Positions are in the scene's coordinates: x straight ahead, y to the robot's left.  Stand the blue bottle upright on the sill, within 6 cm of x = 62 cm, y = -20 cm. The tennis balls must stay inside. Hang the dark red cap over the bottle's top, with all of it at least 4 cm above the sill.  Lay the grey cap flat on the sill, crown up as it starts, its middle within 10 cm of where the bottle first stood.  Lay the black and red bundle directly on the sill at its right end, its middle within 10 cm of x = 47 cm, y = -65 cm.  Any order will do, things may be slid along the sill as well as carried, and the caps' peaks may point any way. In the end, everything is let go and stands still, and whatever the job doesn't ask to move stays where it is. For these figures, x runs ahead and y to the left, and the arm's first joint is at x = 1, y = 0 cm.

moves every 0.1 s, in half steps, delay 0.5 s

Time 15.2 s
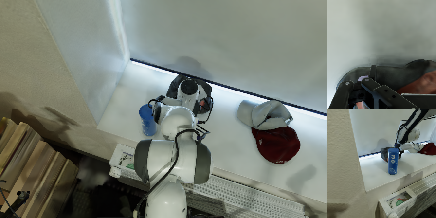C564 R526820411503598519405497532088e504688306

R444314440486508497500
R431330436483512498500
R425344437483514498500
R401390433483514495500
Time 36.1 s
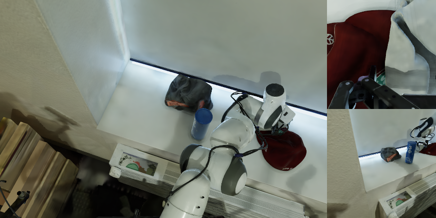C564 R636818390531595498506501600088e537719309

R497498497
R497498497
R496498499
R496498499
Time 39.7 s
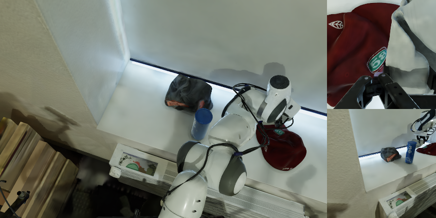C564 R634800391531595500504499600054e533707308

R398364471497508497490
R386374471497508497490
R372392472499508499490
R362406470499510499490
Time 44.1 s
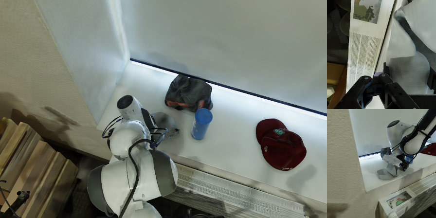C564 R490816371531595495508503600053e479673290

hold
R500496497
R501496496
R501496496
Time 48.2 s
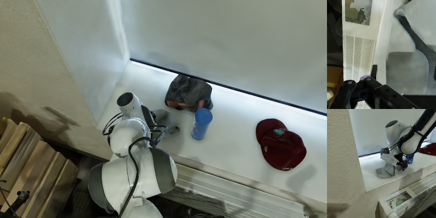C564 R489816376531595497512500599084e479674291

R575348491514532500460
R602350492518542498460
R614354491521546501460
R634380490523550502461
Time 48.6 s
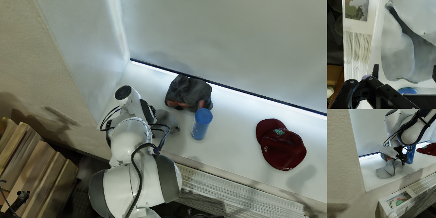C564 R489801378531595498513497599075e482668284

R651404493524550504472
R667442494523550505482
R675472496523548505492
R677492506523546505500
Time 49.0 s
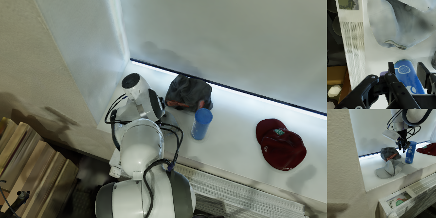C564 R499782380531595501526490596039e488662275

R677502512523546505500
R674506518524546507500
R673508525526546508500
R676508530526546508500
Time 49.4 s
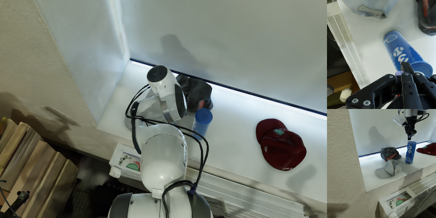C564 R521766380531595506549478584000e496657265

R680506534524546507500
R683510540524546507500
R686516543523544505500
R689528543523544505500
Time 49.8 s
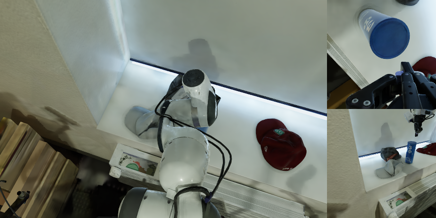C564 R552764379531594512570469565000e502658266

R690538544523542505500
R690552544524542507500
R689562546524542507500
R686576548526540508500
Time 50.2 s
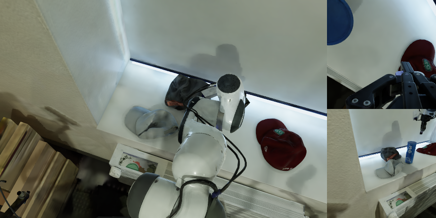C564 R578764379531594517585465540000e505661272

R683584548527540509500
R679596550527538512500
R679602550527538512500
R669602549527536512500
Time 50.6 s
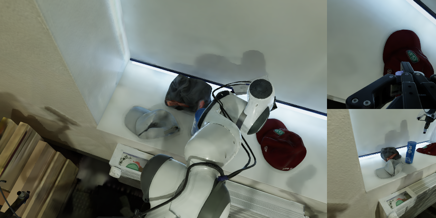C564 R605767381532592521592464513000e511668284

R659600550527536512500
R628584548524530512500
R600570546521524512500
R559546543517514511500
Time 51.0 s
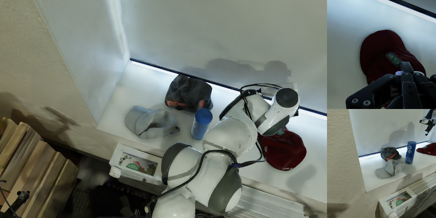C564 R627776382534591524594467491000e521679294

R530526538513506510500
R512514534510502510500
R502508527507500510500
R500508520507500510500
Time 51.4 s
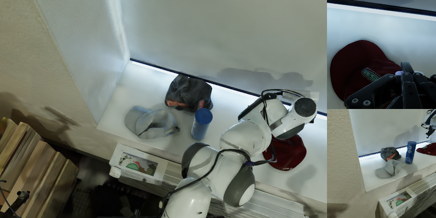C564 R652789384537589528591472468000e537698301

R502512516507500510500
R506510511507500507500
R506506508
R504502507
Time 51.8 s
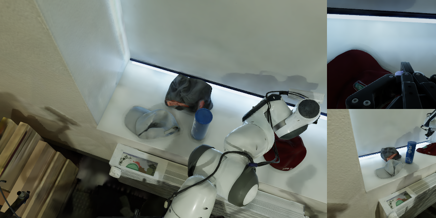C564 R658793387538588529589474464000e542706302

R500498506
R497496506
R496496502
hold
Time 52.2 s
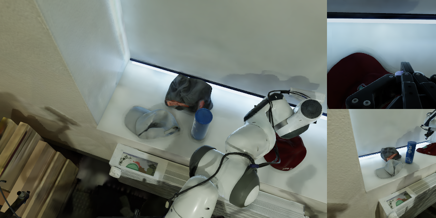C564 R657794388535589531590478462000e543707302

R498500496
R498500496
R498500496
R498500496
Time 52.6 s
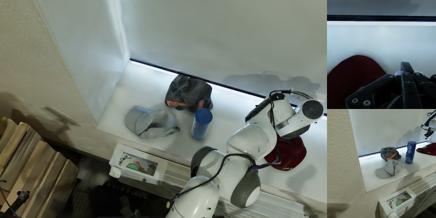C564 R658794389534588532590479462000e544709302

R498500496
R498500496
R498500496
R498500496
R498500496
R497498497
hold
R499496499
R499496499
R504522504
R510548507
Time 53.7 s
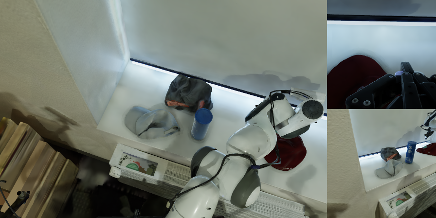C564 R658794389534588532590479463000e544709302

R519584515
R529616522
R532620528
R533612529
R530596526506502494500
R525582526507502496500
R520570525507504496500
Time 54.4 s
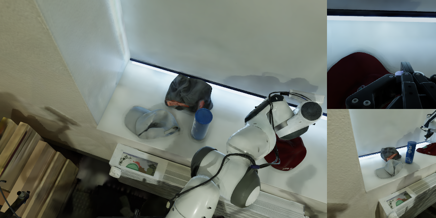C564 R657800388533589531591480463000e545712302

R518564525507504496500
R519544524507504496500
R517528522508504497500
R495514517504504501500
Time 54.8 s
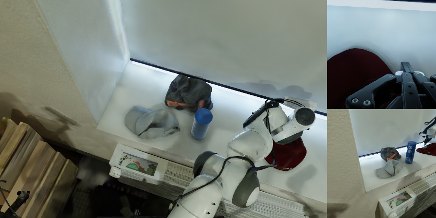C564 R659816388532590529591479465000e548724303

R471508511499504507500
R446504510499504510500
R425504506496504513500
R411502498492504517500
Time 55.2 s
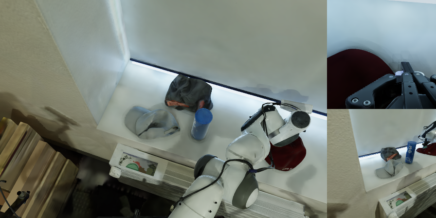C564 R659824389532590529591479465000e549731303

R404500491489504520500
R402498481485504522500
R405498475482506524500
R407498467478504523500
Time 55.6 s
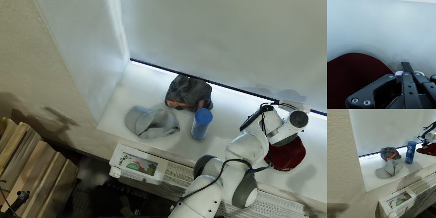C564 R657825391531591529592480465000e548731304

R413498461475502523500
R417498454472492520500
R421498449469486518500
R424498446468478516500
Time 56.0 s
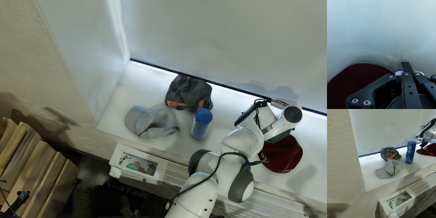C564 R644826391523594525593486467000e544724306

R428498445468472516500
R431496442475468512500
R435496441482466507500
R435496435486466503500
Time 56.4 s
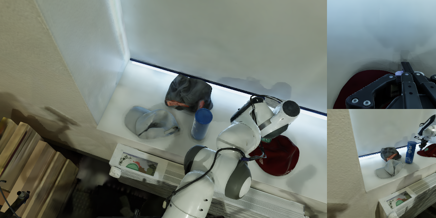C564 R631826388511598516595494470001e540717307

R432496432490466502500
R435494429493464499500
R438492429497464497500
R440492426498464496500
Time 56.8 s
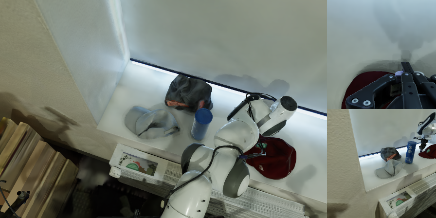C564 R621826382501600505599500484001e537712308

R442492425498464496500
R449490429498466496500
R453490433498468496500
R469490454500478494500
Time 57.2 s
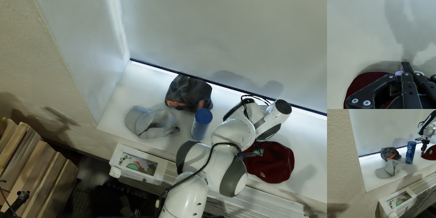C564 R613826375498600500600502498000e533705307

R484490473500486494500
R494492489500492494500
R501494499500494494500
R506496503500496494500
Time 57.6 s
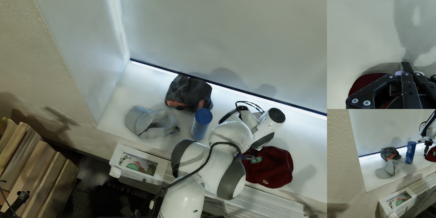C564 R604826364498600500599502516001e529695303

R507498504500496494500
R506498503
R504500501
hold
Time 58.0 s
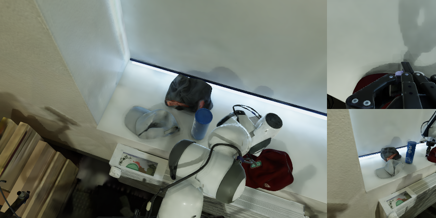C564 R600826359498600500598502522001e527690301

hold
hold
hold
R506478514
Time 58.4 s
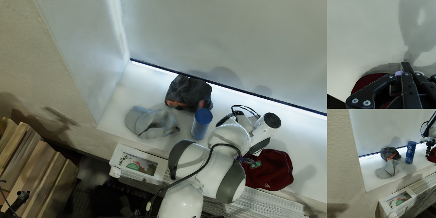C564 R601825359500600500597500524001e527689301

R509458525
R509416531
R506384531
R488352533497496503500
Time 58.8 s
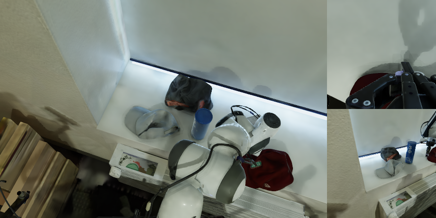C564 R601825359500600500597500525001e527689301

R471332536497490503500
R435336551497480503540
R407348563497474503540
R388364570499468501540
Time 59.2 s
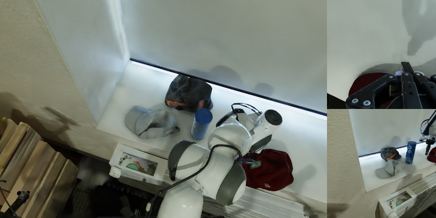C564 R602819362501600501597498524001e526687299

R383376573499466501540
R379388578499464501540
R377398582499462501540
R370416589499460501540
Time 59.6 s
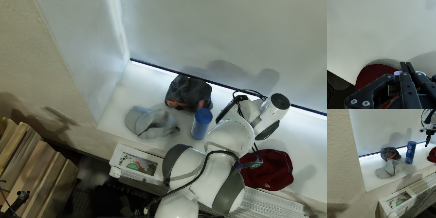C564 R599796369501600503595498530009e522678293

R366430593497460500535
R361454599497458500526
R358472605497458500516
R358494608499458499507
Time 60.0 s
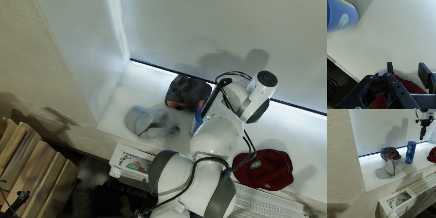C564 R582776381501600505589497546048e514671287

R359512612497456497500
R364536613496456496500
R364554616496456496500
R369574616496456496500
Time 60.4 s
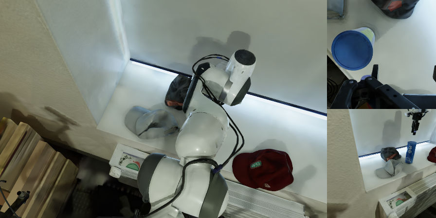C564 R561765395501600507579495561085e508669287

R372588616497456494500
R379604614498456496500
R385616614500456494500
R395618610503458494500
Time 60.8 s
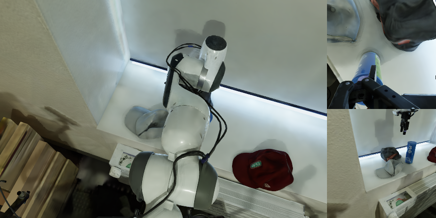C564 R538763410500600510566493575088e503672291

R402618605503462494500
R420598589503468494500
R438580576503472494500
R463552556501480496500
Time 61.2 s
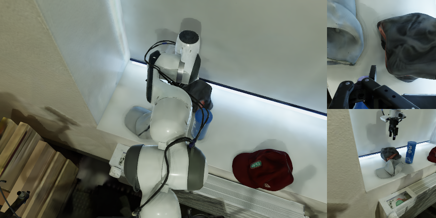C564 R517774423499600509550492587088e499681301

R478530540503486497500
R489518526500490497500
R492512517499492499500
R492512514499492499500
